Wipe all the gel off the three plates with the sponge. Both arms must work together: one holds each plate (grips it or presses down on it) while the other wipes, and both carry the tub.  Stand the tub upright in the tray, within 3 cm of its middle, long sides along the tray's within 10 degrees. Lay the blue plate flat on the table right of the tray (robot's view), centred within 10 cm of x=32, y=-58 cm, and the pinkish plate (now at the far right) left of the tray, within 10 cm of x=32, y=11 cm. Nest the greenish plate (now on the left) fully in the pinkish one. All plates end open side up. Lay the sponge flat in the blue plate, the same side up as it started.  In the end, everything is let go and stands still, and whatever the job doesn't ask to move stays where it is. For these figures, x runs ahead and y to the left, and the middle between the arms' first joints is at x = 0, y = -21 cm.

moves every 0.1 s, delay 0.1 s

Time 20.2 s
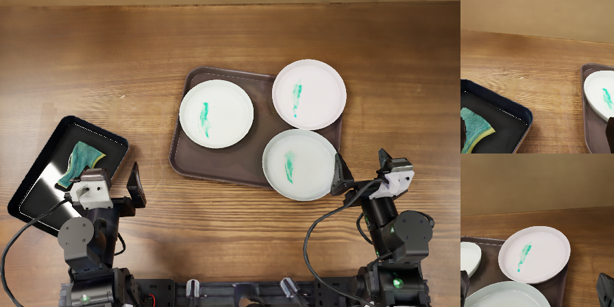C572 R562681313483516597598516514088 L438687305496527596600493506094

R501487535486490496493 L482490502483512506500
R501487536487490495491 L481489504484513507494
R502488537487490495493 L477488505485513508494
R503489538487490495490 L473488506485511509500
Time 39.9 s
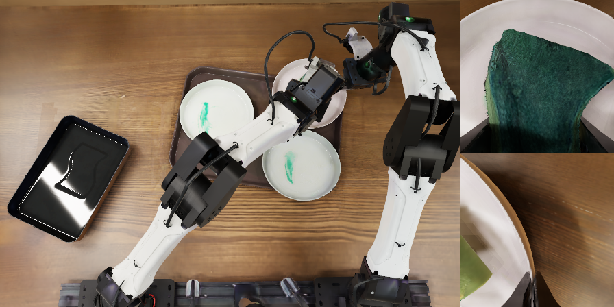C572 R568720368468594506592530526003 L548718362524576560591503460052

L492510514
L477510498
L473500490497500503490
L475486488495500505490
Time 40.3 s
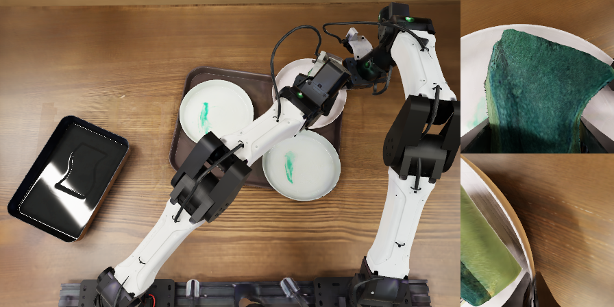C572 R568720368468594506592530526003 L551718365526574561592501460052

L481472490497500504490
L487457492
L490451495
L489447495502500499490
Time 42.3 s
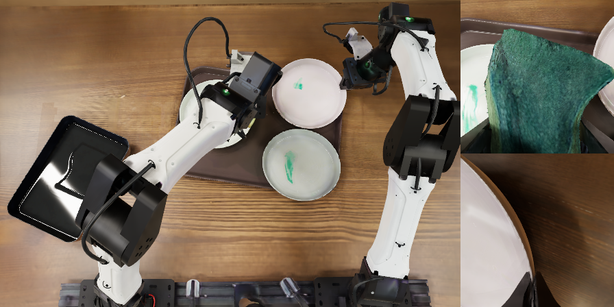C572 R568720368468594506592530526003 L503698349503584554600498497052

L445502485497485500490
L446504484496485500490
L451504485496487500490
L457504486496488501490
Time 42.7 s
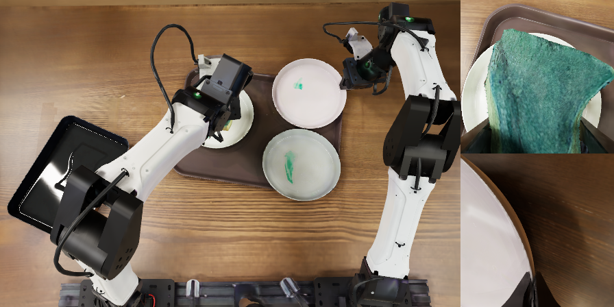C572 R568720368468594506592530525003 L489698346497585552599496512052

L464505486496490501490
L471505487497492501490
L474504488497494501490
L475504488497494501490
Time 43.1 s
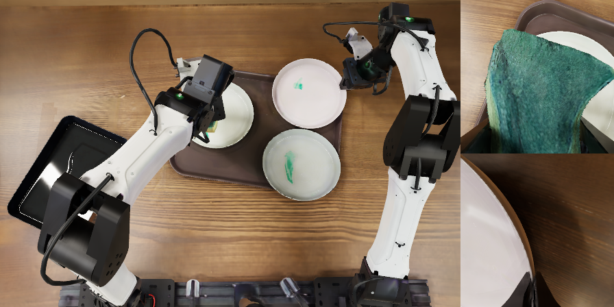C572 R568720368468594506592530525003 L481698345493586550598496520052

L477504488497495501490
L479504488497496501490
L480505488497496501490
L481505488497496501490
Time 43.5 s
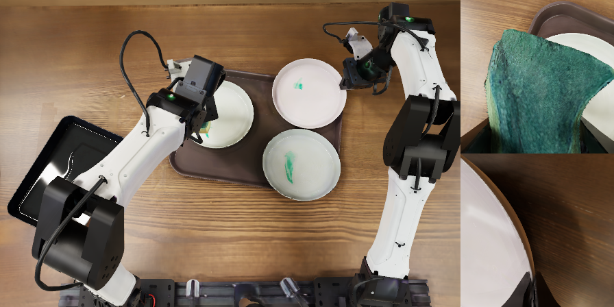C572 R568720368468594506592530525003 L477698344492587549597496524052

L481505488497496501490
L484504488497497501490
L487504489497497501490
L489504490497498501490
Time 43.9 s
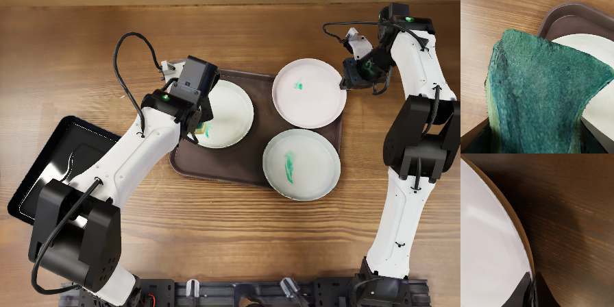C572 R568720368468594506592530525003 L474699344490587549596496526052

L490504490497498501490
L490504491498498501490
L490504491
L492503493
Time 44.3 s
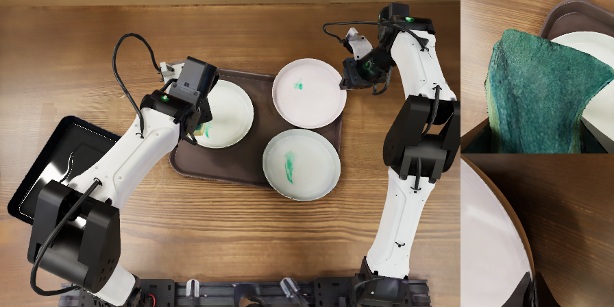C572 R568720368468594506592530525003 L473699342490587548596496527052

L495501496
L497501498
L498501499
hold
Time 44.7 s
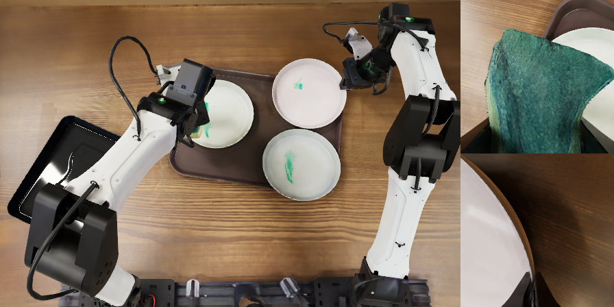C572 R568720368468594506592530525003 L472699341489588547596497528052

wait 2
L513499504501504500490
L526498508502507500490
L539497513502510500490
L550496518503512500490
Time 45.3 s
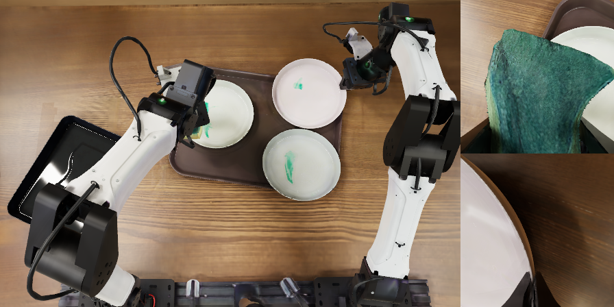C572 R568720368468594506592530525003 L473699341490588547596497527052

L554498520504513501490
L541500515503511501490
L540500516503511501490
L543498518503512501490
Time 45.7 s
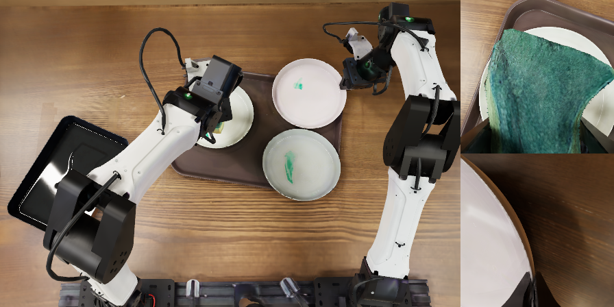C572 R568720368468594506592530525003 L486699345495586550598496517052

L552498520504514501490
L543500514503512501490
L543500514503512501490
L546499516503512501490
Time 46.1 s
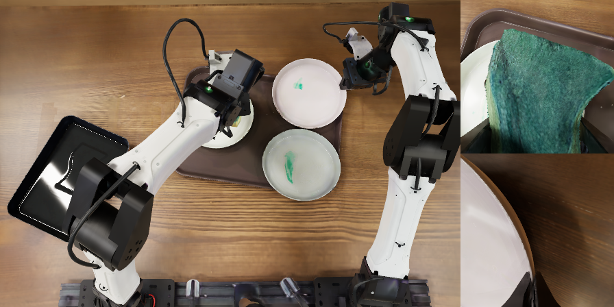C572 R568720368468594506592530525003 L497698349500585553600495508052

L554499517503514501490
L544502511502512502490
L543504510502512502490
L546503512502513502490
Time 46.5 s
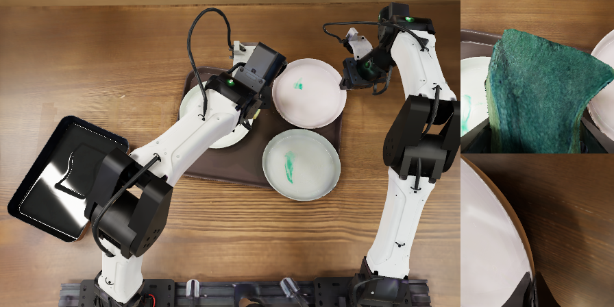C572 R568720368468594506592530525003 L508696354505583556600495499052

L553503514502515501490
L544504509501513501490
L545505508501513501490
L549504509502514501490
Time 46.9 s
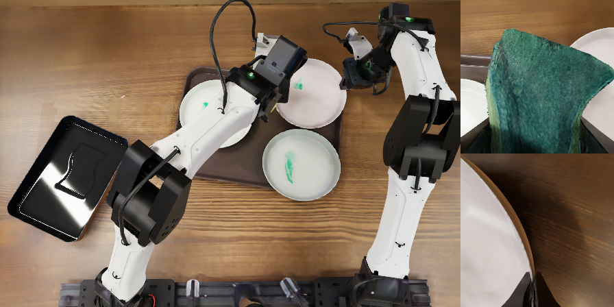C572 R568720368468594506592530525003 L519696359509582557599496490052

L557504511502516500490
L547507505501514501490
L546513505500514501490
L547519506500514502490
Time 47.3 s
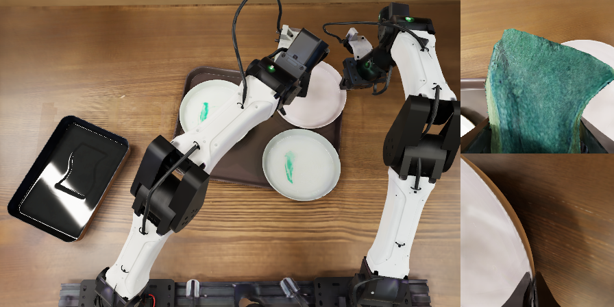C572 R568720368468594506592530525003 L530695363514580558598497480052

L549521507501514501490
L538535500498512502490
L527545496497509503490
L519544496497507503490
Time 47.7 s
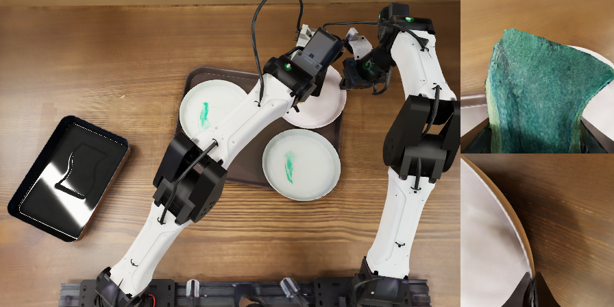C572 R568720368468594506592530525003 L539701366518580557596499472052

L516542495497506502490
L513544493497506502490
L512548493496506503490
L510553493495505503490
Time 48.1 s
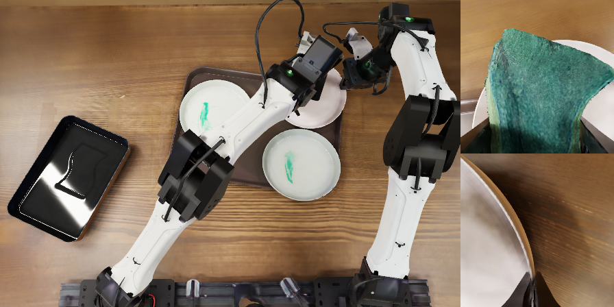C572 R568720368468594506592530525003 L541708367518580558596499471052

L516544504496505503490
L521533514496505503490
L513521512498505501490
L502510505501505498490
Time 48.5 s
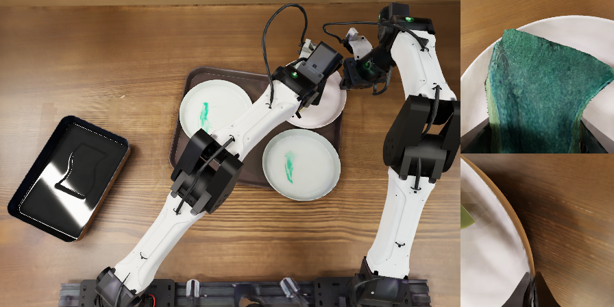C572 R568720368468594506592530525003 L543718369515583554595502470052

L490510490500505498490
L482510478498504500490
L487511471497503502490
L498513470497503502490
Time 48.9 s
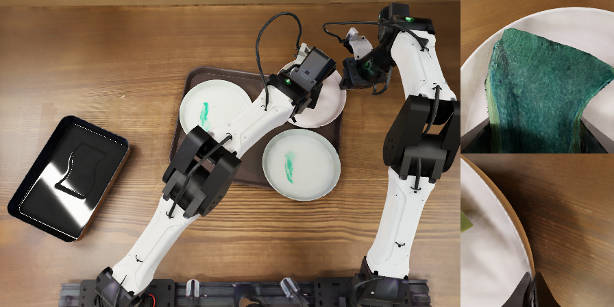C572 R567720368468594505592530525003 L541719367520581556595499468052

R501499501 L512513478498503503490
R504499502 L521513485497502503490
R504499502 L526511500497502503490
R504499502 L532510514
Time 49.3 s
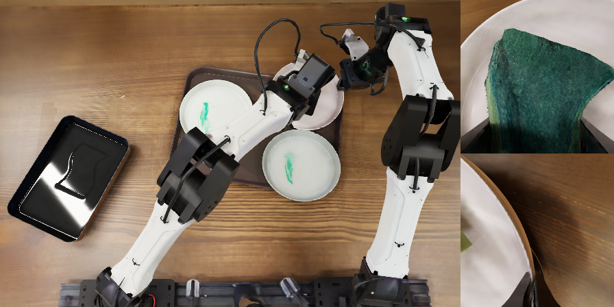C572 R566720367467594505591530527003 L541718363519582554595500468052

R504499501 L522510523
R502499501 L511509525
L498508514
L486509508
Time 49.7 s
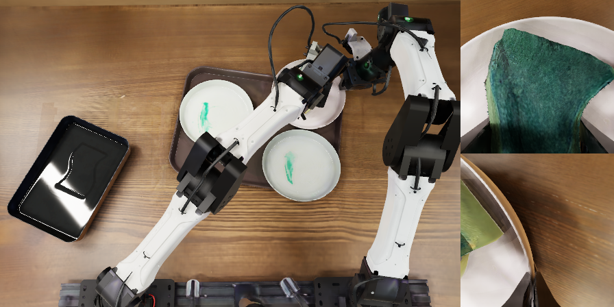C572 R567720368467594505592530525003 L547719368518583553595500468052

L479512493
L473513481
L481516475498501503490
L494516471498501503490
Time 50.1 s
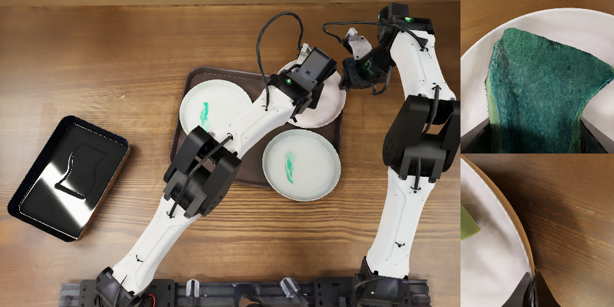C572 R568720368467594506592530525003 L542719367521581555594498467052

L509516478497501503490
L518515485497501504490
L524513500497501503490
R501499503 L530512512
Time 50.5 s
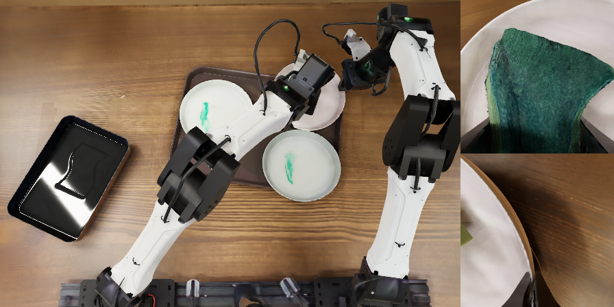C572 R567720367467594505591530527003 L541719364519582555595499468052

L517510508
L501506499
L496495492
L498482487
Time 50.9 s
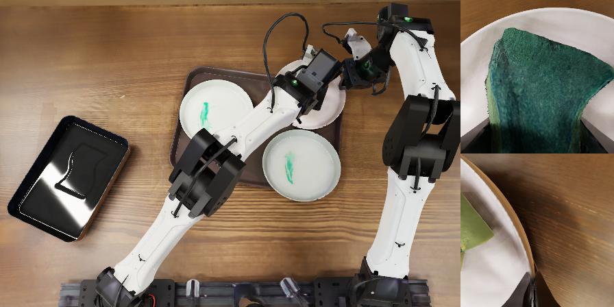C572 R567720368468594505592530526003 L544719366519582555595499468052

L500469489
L504453492
L507449496503502497490
L508443497505501496490
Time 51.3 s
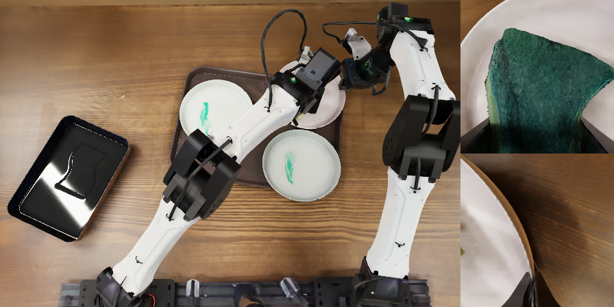C572 R567720368468594505592530525003 L540715362515585550595502468052

L505440496505501495490
L504445496505500496490
L493456495505497495490
L481468494504493495490
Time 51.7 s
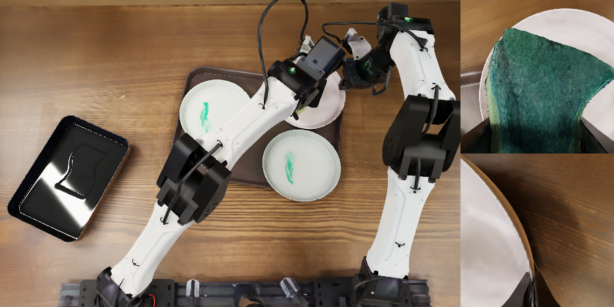C572 R567720368468594505592530525003 L538703360515585550595502468052

L470481489501491497490
L463491491500489498490
L459496493500488498490
L459498492500488498490
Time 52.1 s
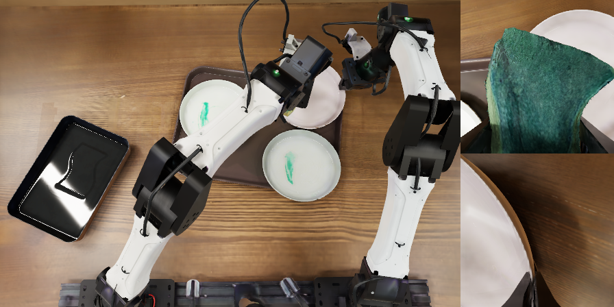C572 R567720368468594505592530525003 L528698356512585552597500477052

L460496492500488498490
L460495491501488498490
L461495492501488498490
L460496491500488498490
